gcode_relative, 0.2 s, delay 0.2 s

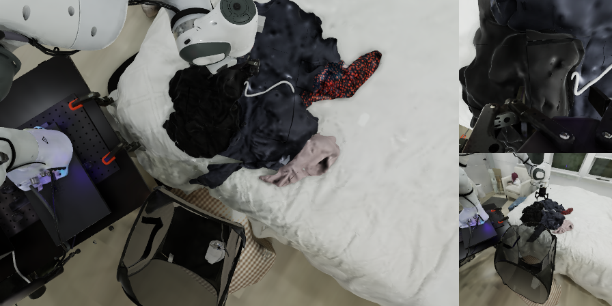R 636 -110 264, -3 -1 -100, 70 -72 -1, 87. Camera 476 -345 1136, 2 3 -100, 84 -54 0

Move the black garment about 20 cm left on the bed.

G91 G1 X0.0 Y-0.6 Z-9.4 A-0.1 B0.1 C0.1 S87.4
